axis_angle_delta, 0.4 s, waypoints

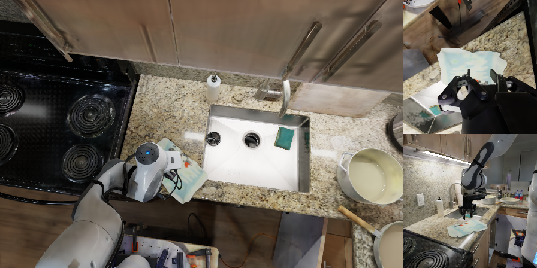R 426 -73 114, 0 2 -100, 50 87 2, 60. Camera 294 -253 1131, 30 3 -95, 12 -99 0

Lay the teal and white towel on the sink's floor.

position: 2.6 -1.7 -5.5; rotation: -0.44 -0.04 -0.89 2.3; gripper: 6.0
